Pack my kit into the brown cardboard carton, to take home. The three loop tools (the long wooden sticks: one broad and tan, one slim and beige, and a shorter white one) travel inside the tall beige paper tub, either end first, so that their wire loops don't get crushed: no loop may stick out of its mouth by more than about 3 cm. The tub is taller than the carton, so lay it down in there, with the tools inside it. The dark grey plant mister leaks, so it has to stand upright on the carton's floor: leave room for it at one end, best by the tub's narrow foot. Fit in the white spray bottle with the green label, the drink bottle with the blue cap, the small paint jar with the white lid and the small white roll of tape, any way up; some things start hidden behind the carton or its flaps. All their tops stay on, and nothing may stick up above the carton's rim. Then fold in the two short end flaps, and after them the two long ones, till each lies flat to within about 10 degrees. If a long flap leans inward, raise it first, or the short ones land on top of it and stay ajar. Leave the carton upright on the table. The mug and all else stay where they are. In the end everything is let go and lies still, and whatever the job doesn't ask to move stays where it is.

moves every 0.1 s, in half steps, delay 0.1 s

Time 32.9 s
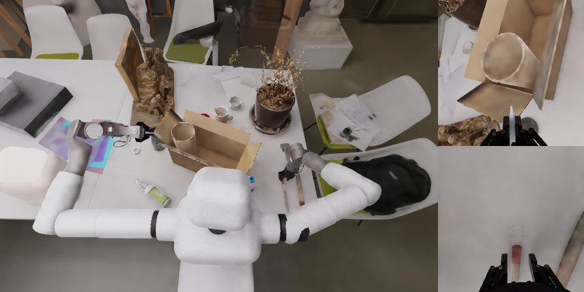C561 R595804362500600491600501504030e625695309 L429725391566567535495551414007e370696287

L577408516495482472494
L585414512497486472494
L594422509497492472494e509556553
L586442504497498476494e513558555
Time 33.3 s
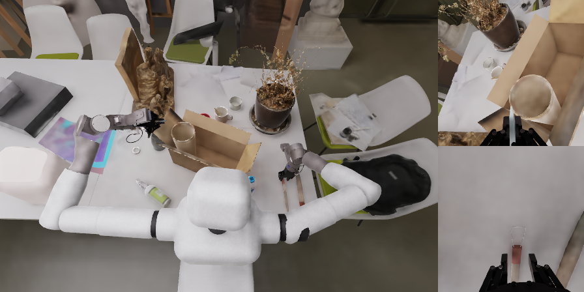C561 R595804362500600491600501504030e625695309 L444707394573554542517546413007e371700292

L576458500499502476494
L570466500499502480494
L546476498501502488494
L548478496501504486494
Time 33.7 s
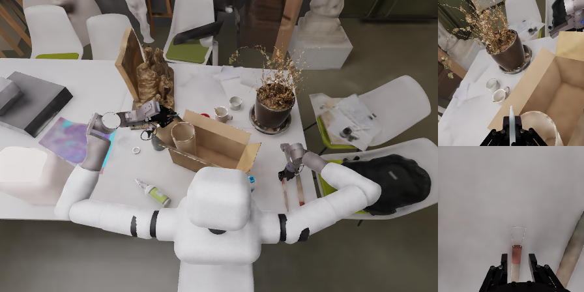C561 R595804362500600491600501504030e625695309 L459699395579543542524542412007e373709302

L562476497501502482494
L574474494501506480494
L550482493501506486494e518534531
L544508500493504480494e519544521
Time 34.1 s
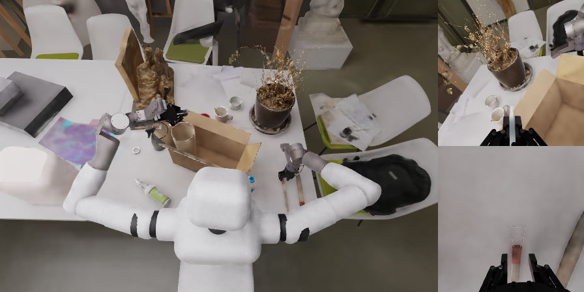C561 R595804362500600491600501504030e625695309 L470695395585534541527539412007e376714307

L554526507488506469494
L532556508483508475494
L497570510483506483494
L485564513485502487494
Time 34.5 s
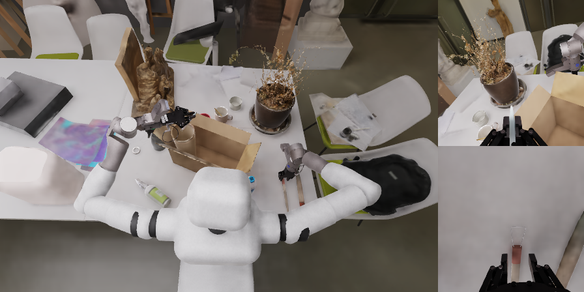C561 R595804362500600491600501504030e625695309 L477701396591522536529528408007e379723308

L483562511485502487494
L483566511485504487494
L483562511485502489494
L486558509487502489494
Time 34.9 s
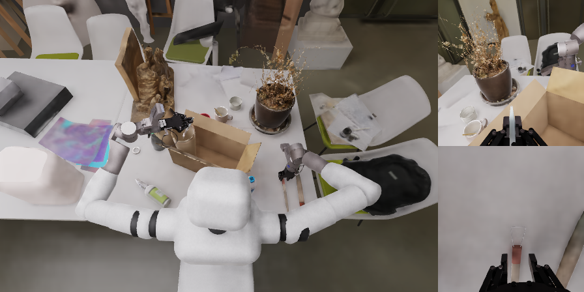C561 R595804362500600491600501504030e625695309 L473713398593518532529516406007e380727305

L488550507489502489494e514532495
L490546507488502491494e516530497
L492534508490502491494
L494524506494500494494
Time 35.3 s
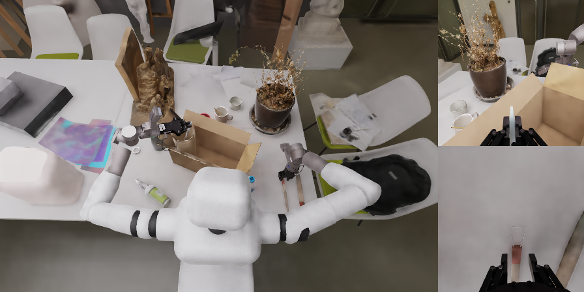C561 R595804362500600491600501504030e625695309 L471723400594514530529507404007e382731304

L498522504494500496494
L498518502496502496494
L498516502496502496494
L498514502
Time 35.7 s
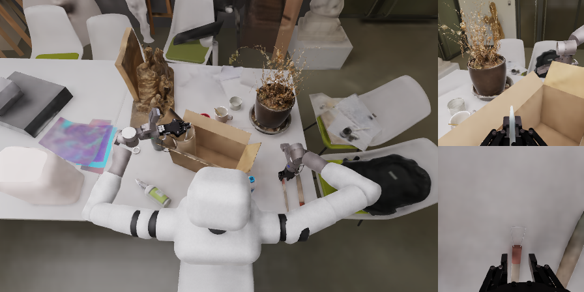C561 R595804362500600491600501504030e625695309 L469727401595513529529503404007e383733304

L500512500496502496494
L500512500
L500514502
L500512500498500498494
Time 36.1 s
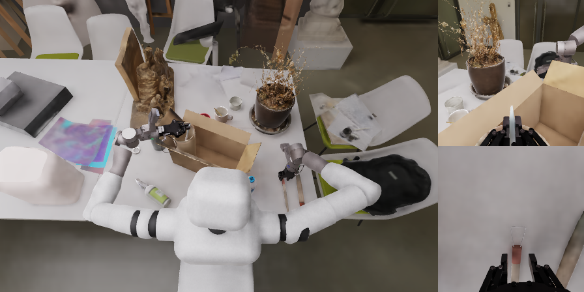C561 R595804362500600491600501504030e625695309 L469729401595511528528501404007e383734304

L502508500
hold
hold
hold
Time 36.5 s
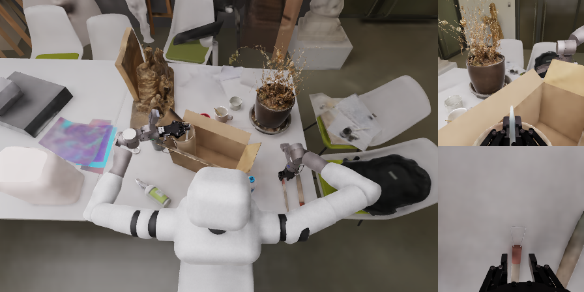C561 R595804362500600491600501504030e625695309 L469730401595511528528500404007e383734304

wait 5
L500504500498502508509
L500510498495502518500
L498512498493502528500
L500516498492504536500
L502514498494504538500
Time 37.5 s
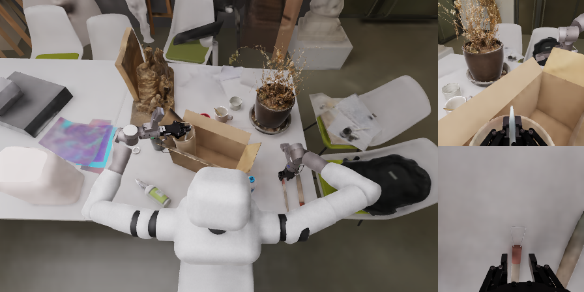C561 R595804362500600491600501504030e625695309 L469734401593527526527499404008e382731306

L502512498494504536500
L500514498492504536500
L500514500492504538500
L504512498492504536500
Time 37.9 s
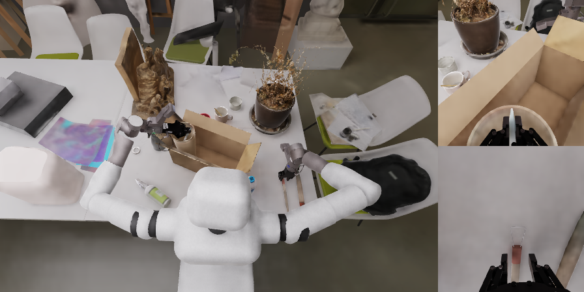C561 R595804362500600491600501504030e625695309 L468739401582553521525500403008e383724314

L504512498492504536500
L504514500492504536500
L504514500492504536500e512444547
L504526500494504530500e508450534
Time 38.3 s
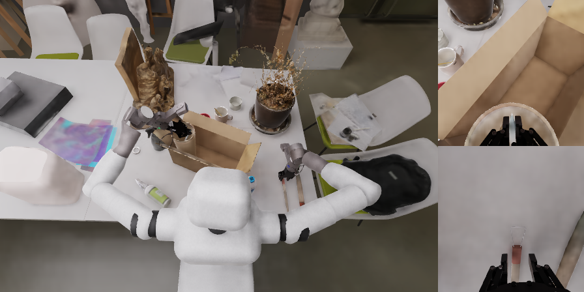C561 R595804362500600491600501504030e625695309 L469743400566574515523500403008e385718323

L498538500497502526500
L498546498495502516500
L502546498498502508500
L500546500e496494498
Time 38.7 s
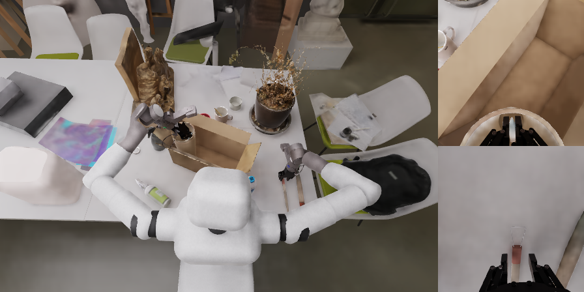C561 R595804362500600491600501504030e625695309 L469750401554583512521501402008e387713328

L500548498e494492494
L492528500498498502514
L494508498498498502508
hold
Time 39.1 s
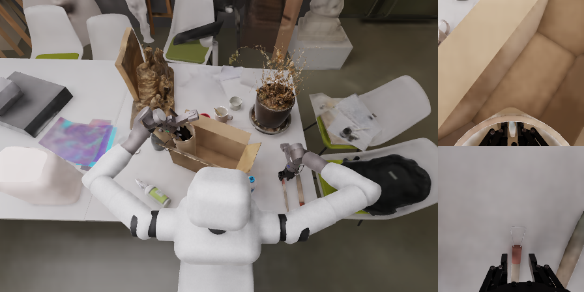C561 R595804362500600491600501504030e625695309 L469757400553584511521500402015e387712327

hold
hold
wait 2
L500482500
L500464500
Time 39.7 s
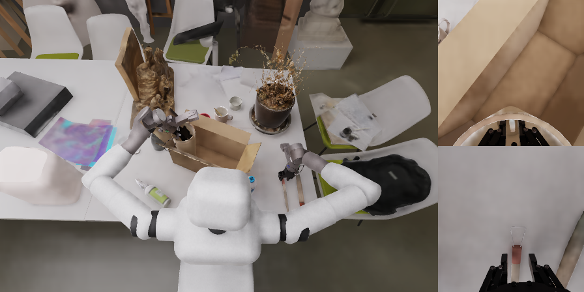C561 R595804362500600491600501504030e625695309 L469757400553584511521500402016e387712327

L500434502
L502414504
L500398506
L498394504e500434508
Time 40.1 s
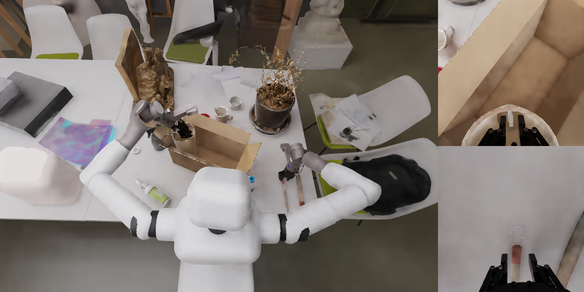C561 R595804362500600491600501504030e625695309 L468743400553584510521499402016e386706329

L470428502506492502500e483444483
L436464501508484506500
L436486497504484504500
L440496497504486502500
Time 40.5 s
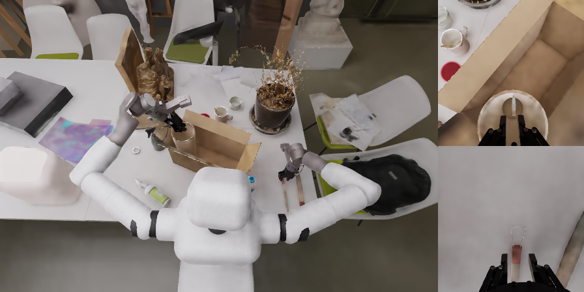C561 R595804362500600491600501504030e625695309 L461731400550585516528502404016e383698325

L434502497504486500500
L432506496504484500500e469486444
L430504496504486498500e471484442
L426498498504488498500
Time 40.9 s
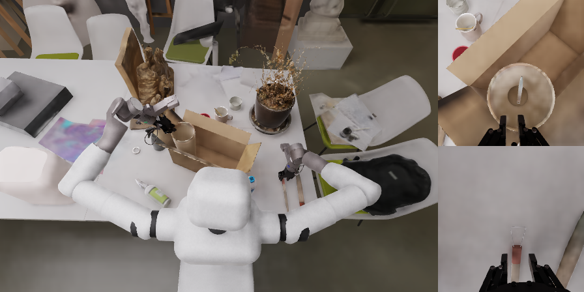C561 R595804362500600491600501504030e625695309 L448731399548584524537505407016e377697316

L430496500504488496500
L438500497502490496532
L444502495498492498532
L456502496496494498520
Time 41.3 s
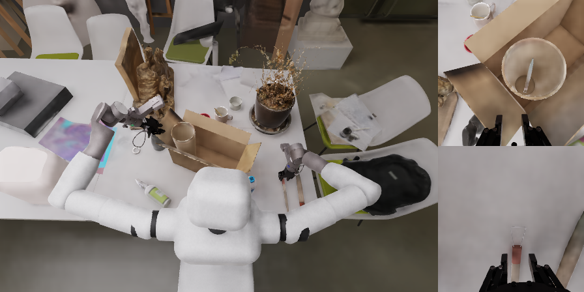C561 R595804362500600491600501504030e625695309 L435731398548583529544506410036e374696306

L464502498
L470502498498498498500
L476502497498498498523
L480502497498498498523
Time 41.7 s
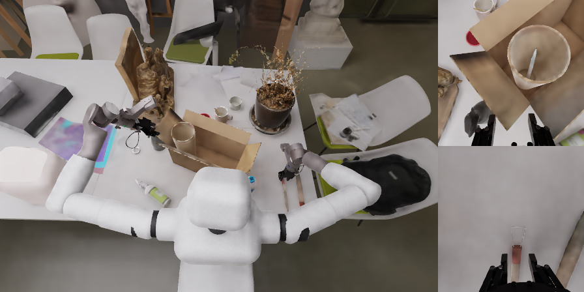C561 R595804362500600491600501504030e625695309 L428731398549583528546504411052e373696303

L484502497496498498513
L486502499
L488502499
L488500497
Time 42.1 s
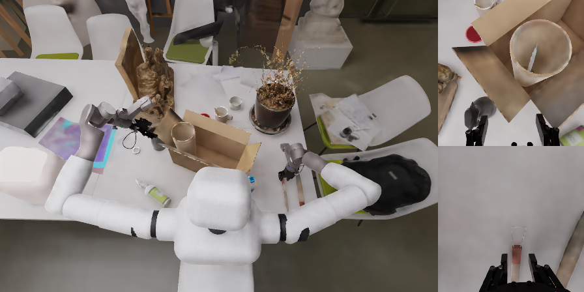C561 R595804362500600491600501504030e625695309 L425731397549583527547501412070e372696302

L488502497498498500500e498488494
L490502499e500488496
L492498502
L498496502
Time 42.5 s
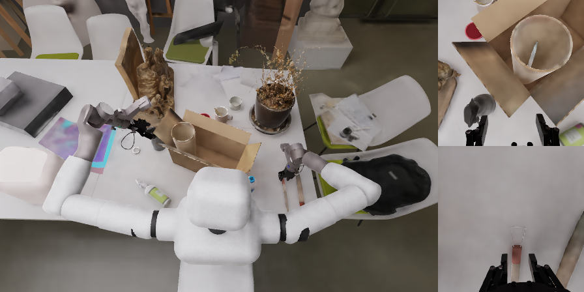C561 R595804362500600491600501504030e625695309 L423732396549583527547500412070e372695301

hold
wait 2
R500508502
R498514502
R500520500
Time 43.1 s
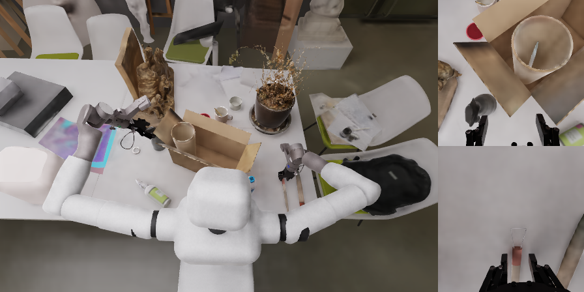C561 R595805363500600491600501504030e625695309 L423732397549583527547501412070e372695301

R500522498
R500516498498500500495
R500508498498500500495
R502506500500500500487
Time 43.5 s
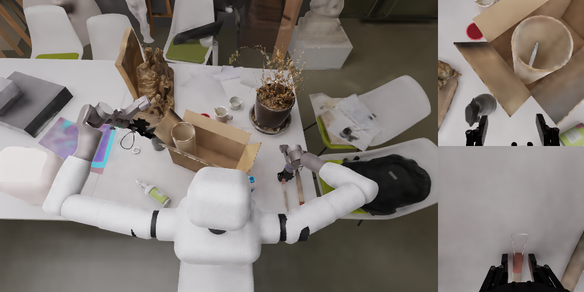C561 R595808363500600491600501504028e624696311 L423732397549583527547501412070e372695301

R500506498500500500490
R500506496500500500486
R500508496498500500491
R502506496498500500486
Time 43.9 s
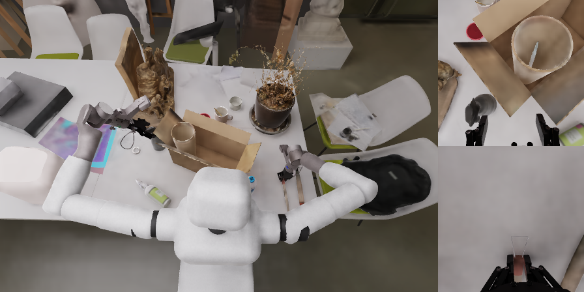C561 R594808363500600491600501504014e624696311 L423732397549583527547501412070e372695301

R502506496500502500486e502510496
R502506496500502500487
R502506494
R502506494
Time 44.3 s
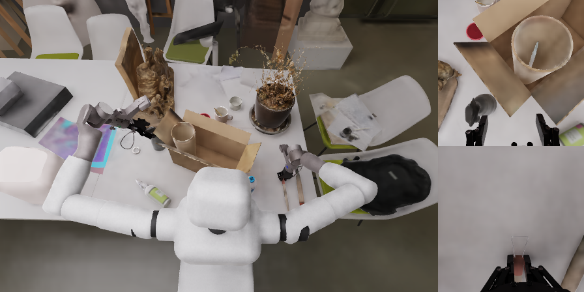C561 R594808363499600491600501504014e624697311 L423732397549583527547501412070e372695301

R502494494
R502482494
R500462496
R500448502
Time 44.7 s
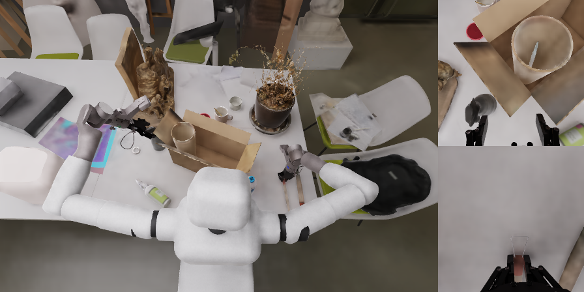C561 R595806362500600490600500504014e625696310 L423732397549583527547501412070e372695301

R500454504
R500464506
R500480502
R500492502
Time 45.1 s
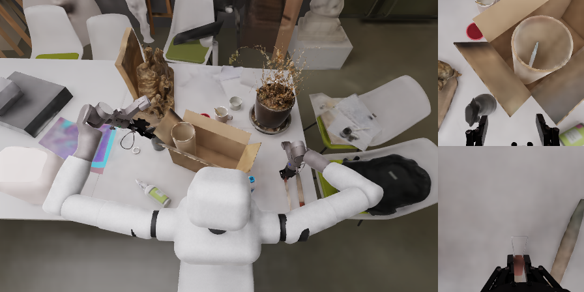C561 R595799362500600491600501504014e626694307 L423732397549583527547501412070e372695301

hold
hold
R491482510506498500490
R485466521512496501490
R472440541524492501490
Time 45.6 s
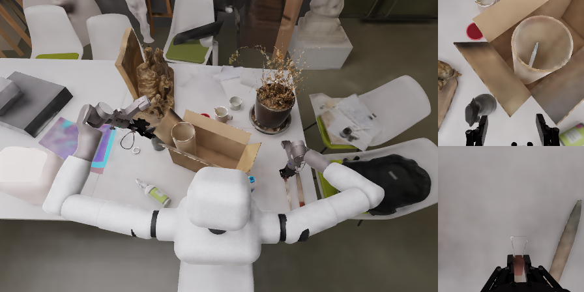C561 R594796363500600493600500505014e626694305 L423732397549583527547501412070e372695301

R463422552532490502490
R457410560534488502490
R457408562536488502490
R457406562538488502490
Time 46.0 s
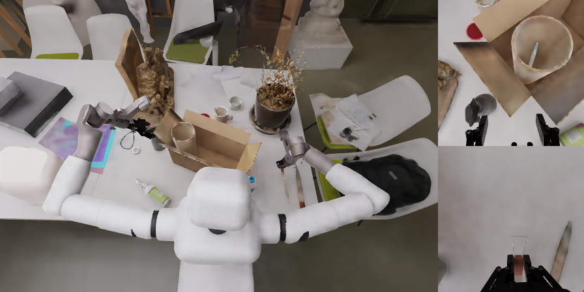C561 R586781374499599514599499512014e628692301 L423732397549583527547501412070e372695301

R457408558536488502490
R455408560536486502490
R455406560538486502490
R455406558538488502490
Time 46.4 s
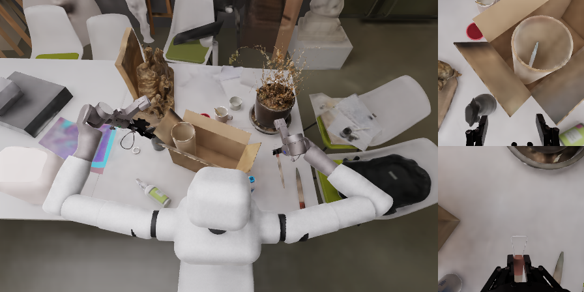C561 R578762386495592540598496521014e629691298 L423732397549583527547501412070e372695301

R455408556536488502490
R451406552534486502490
R447406547534484502490
R442404541534484504490e498502508
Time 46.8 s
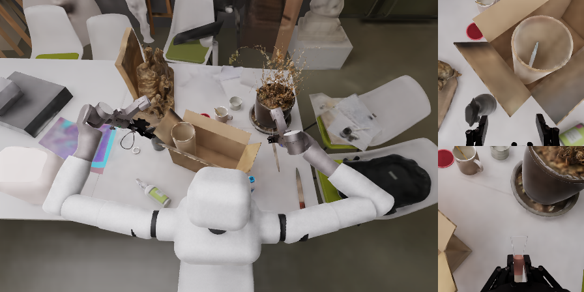C561 R568743398490578561596491528014e628689298 L423732397549583527547501412070e372695301

R438406533532482506490e497504510
R431412522528480507490
R429412516526480507490
R425408510528478507490
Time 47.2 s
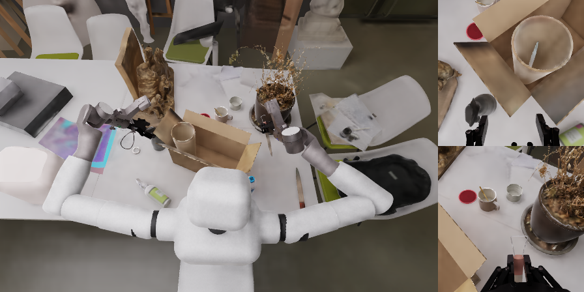C561 R555724404478562575592488538014e628689300 L423732397549583527547501412070e372695301

R424410504526476509490
R422414496522476509490
R422414492522476509490
R414418490521476513490e491502528
